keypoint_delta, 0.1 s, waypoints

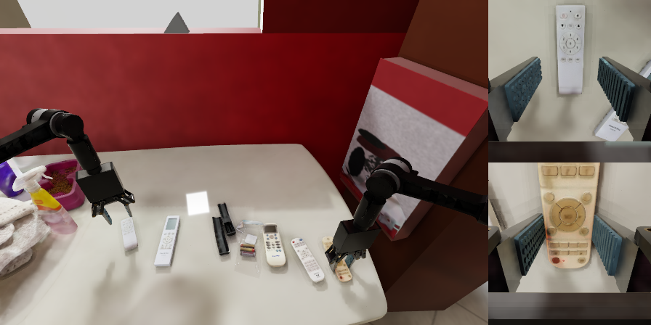R 299 711 358, 0 100 0, 99 0 17, 43. L -415 628 481, 0 100 0, 87 0 49, 54. Base. Camera 730, 0 64 77, 100 0 0

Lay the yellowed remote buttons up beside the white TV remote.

R500500500541500507459500493 L498500500508498503500500498 B500500500
